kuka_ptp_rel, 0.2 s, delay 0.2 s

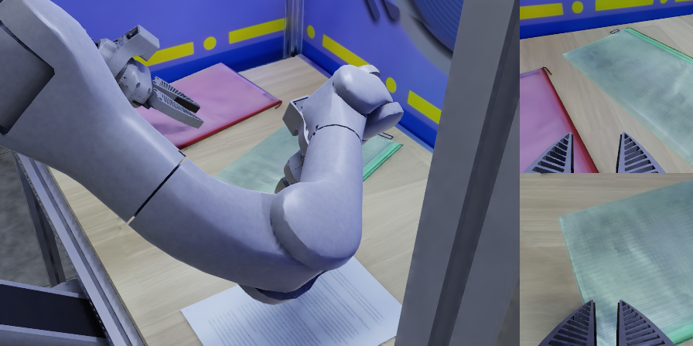R joints -8 -39 -61 -105 4 -44 64, 437 28 44, -6 50 -86, 100 10 -1, 23. L joints 101 15 -29 -145 -14 47 -27, 372 313 77, 74 -20 -64, -26 -96 0, 48. Camera -5 -750 788, 35 71 -61, 90 -44 0

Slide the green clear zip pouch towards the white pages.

R: PTP_REL {A1 1.36, A2 3.29, A3 -0.94, A4 5.26, A5 -0.11, A6 1.99, A7 0.04}
R: GRIP(24.3)
L: GRIP(47.6)
